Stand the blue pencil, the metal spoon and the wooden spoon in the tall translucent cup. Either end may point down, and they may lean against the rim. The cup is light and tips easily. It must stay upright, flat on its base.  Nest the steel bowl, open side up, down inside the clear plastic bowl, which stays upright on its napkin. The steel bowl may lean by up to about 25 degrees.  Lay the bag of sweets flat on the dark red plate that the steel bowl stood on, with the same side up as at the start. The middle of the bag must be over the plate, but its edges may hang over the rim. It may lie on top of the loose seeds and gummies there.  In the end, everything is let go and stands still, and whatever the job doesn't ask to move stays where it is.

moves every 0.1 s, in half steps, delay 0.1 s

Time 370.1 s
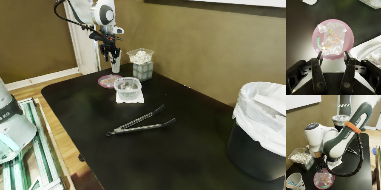C534 R450587469499600500590500457055e422456374

done
